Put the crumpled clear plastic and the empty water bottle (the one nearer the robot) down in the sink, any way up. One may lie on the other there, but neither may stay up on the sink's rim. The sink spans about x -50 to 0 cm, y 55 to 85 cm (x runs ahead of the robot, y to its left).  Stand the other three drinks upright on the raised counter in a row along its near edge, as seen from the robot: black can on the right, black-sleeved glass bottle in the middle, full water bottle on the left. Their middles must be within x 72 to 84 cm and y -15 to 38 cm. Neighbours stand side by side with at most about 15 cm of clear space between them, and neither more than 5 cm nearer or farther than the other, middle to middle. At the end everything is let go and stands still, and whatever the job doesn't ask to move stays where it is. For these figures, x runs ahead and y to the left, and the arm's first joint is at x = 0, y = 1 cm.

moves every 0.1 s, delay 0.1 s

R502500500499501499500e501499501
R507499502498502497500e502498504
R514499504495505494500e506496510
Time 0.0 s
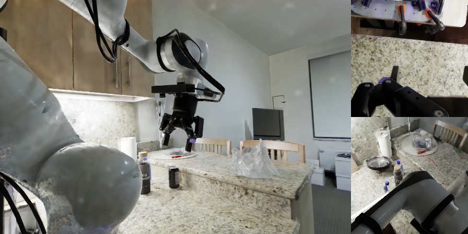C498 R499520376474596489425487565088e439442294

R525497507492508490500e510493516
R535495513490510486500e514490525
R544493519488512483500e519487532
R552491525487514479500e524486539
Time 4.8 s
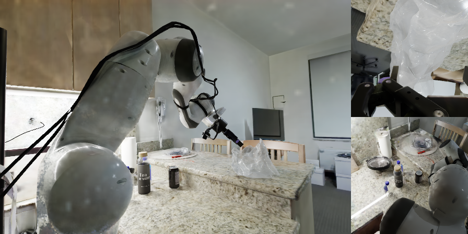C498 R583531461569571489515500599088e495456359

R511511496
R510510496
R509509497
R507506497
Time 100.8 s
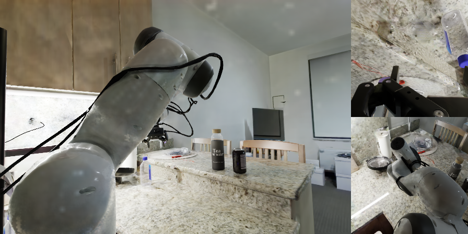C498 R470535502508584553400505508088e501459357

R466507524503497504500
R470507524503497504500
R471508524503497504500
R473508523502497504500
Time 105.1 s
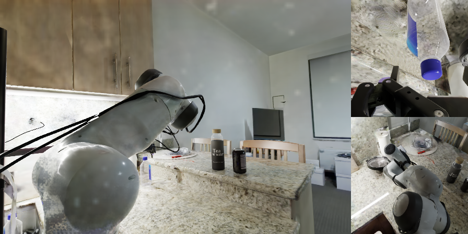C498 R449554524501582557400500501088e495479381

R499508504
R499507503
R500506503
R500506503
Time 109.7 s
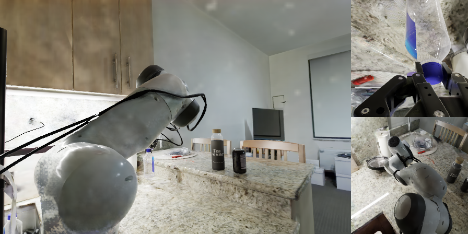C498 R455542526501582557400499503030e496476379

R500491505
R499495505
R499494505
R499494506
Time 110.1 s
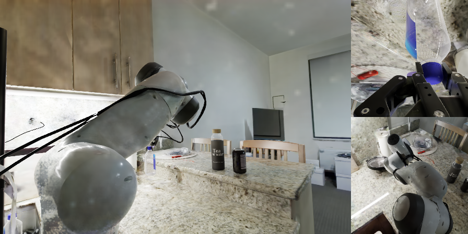C498 R457540526502582557400500504030e496475378

R499494506
R499495505
R500497504
R500499502
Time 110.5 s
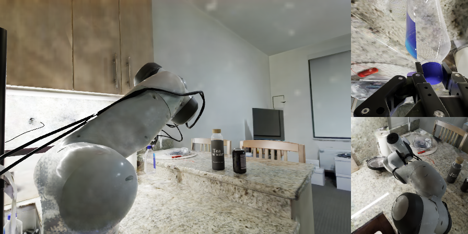C498 R456538527503582557400501504030e495475379

hold
R500502500
R499503500
R499502500
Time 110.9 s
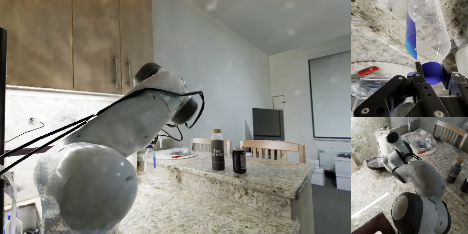C498 R456538527503582557400501504030e495475379

R515485501500503501490
R531467502500506501490
R549456501500509501490
R562451499500511500490
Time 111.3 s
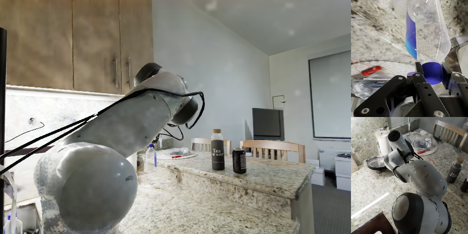C498 R460535528503582557400499507030e495475378

R563460495500512498490
R559470493500512498490
R552478491500512498490
R534487492500509498490
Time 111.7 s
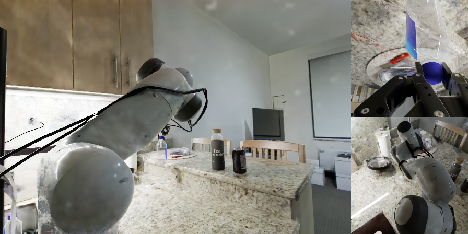C498 R478524528509582556402498518030e498473375

R535490491500509498490
R538492490500511498490
R546491489500513498490
R540492490500512498490
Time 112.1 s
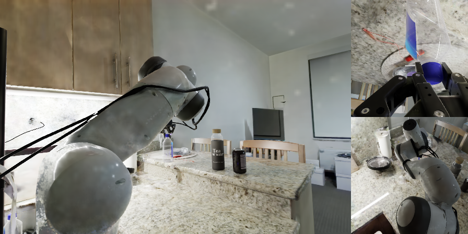C498 R488521528512582555403498524030e499472374

R542492489500512498490
R544493487500513498490
R549493486500515498490
R540493487500513498490
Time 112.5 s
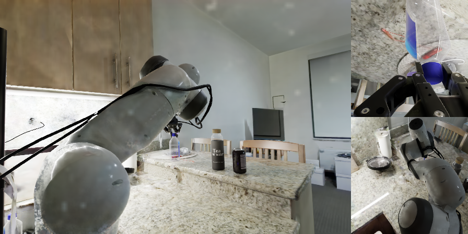C498 R500521526517583554406498533030e501472372

R542494486500513497490
R543494485500514498490
R546494484500514498490
R550494482500515498490
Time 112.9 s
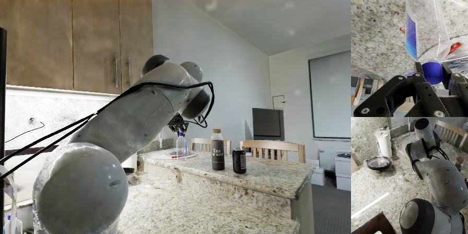C498 R511520524522583552409498542030e502471371

R552494481500516497490
R540495483500513497490
R535496484500513497490
R533496483500513498490
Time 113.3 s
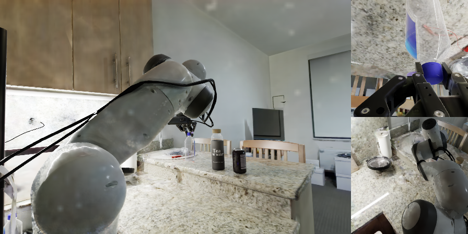C498 R524520521528583549414499551030e504471369

R532497483500513498490
R532497483500513497490
R529498483500513497490
R525500484500512497490
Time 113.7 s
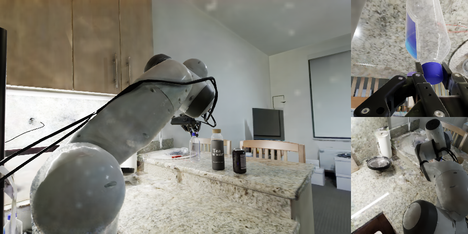C498 R531521518531583546418498558030e504471369

R519501486501511497490
R515503488501510497490
R511504490500508497490
R508506491500506496490
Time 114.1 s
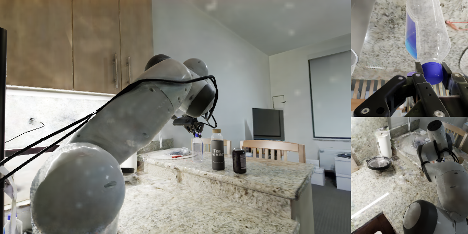C498 R536522516534583544423498564030e505471369

R506507492500505496490
R505507493500504496490
R505507493501504496490
R506506494501504496490
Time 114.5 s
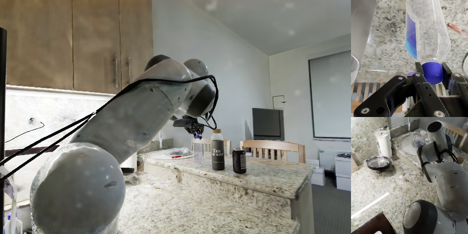C498 R536524516534584542424498565030e505471369

R506506495501504496490
R506505496502503495490
R506503496502503495490
R506501497502503495490
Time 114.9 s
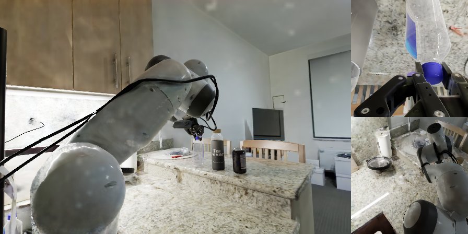C498 R536527515534584541425498566030e505471369

R506499498502503496490
R506498498503503496490
R506498498503503496490
R505498497502502496490
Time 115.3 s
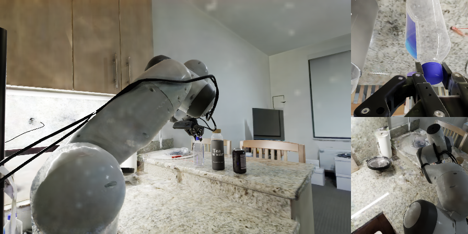C498 R536527515535584541425499566030e505471369

R503498496501501497490
R501498496
R500498497
R500498498
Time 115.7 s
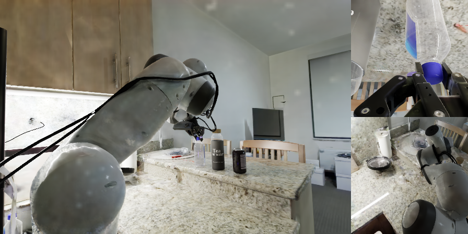C498 R537527514538582542426500568030e504470368

hold
hold
hold
hold
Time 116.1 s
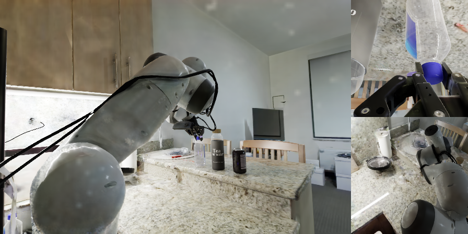C498 R537527514539582542426501568030e504469367

hold
hold
R499500502
R499500502
R499501502500500501540
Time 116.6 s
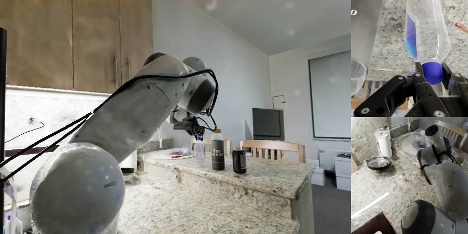C498 R538527514539582542426501568030e504469367

R499501502500500501540
R499501502500500501540
R499503500499500501540
R494493492499500501540
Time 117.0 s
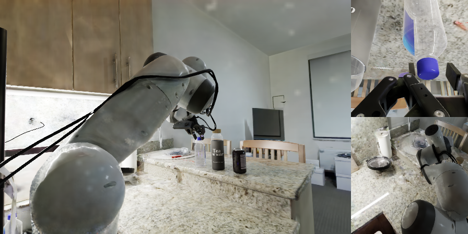C498 R537526514539582543426500568048e504469367

R487481485499500501530
R477466473499500500520
R469457461497501500510
R462456450496501500500
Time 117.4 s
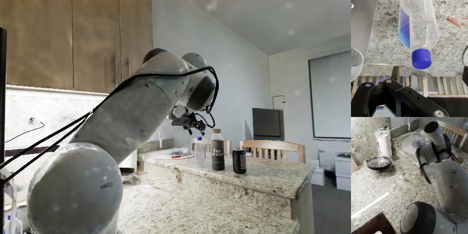C498 R534518513537581546425497567088e503466364

R459460442495502499500
R471478452495502498500
R485494463495503498500
R496507475495503499500
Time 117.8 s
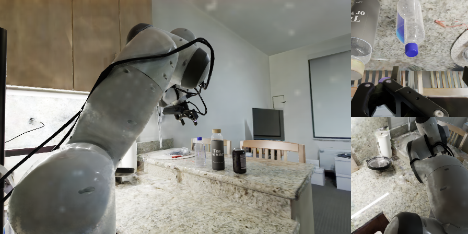C498 R523504503537581546424498566088e498454354

R500511485497503501500
R501510490498503502500
R501506493498502502500
R500503495
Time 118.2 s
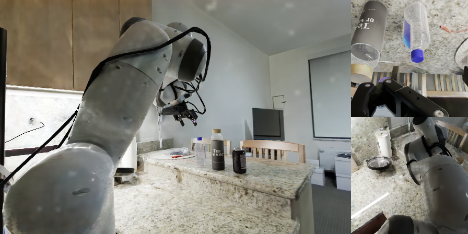C498 R522505500539581543425500567088e496452352

R499500497
R499499497
R499498498
R500498498
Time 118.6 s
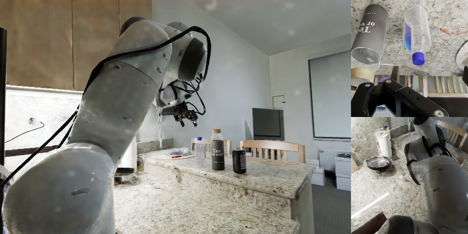C498 R522506499538582543426499567088e496452351

hold
hold
hold
hold
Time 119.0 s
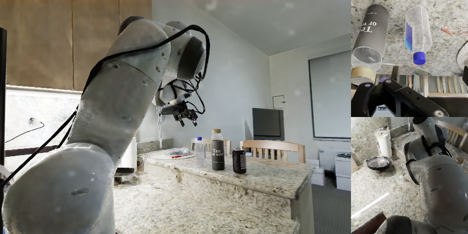C498 R522506498539582542426500568088e495451351

hold
hold
hold
hold
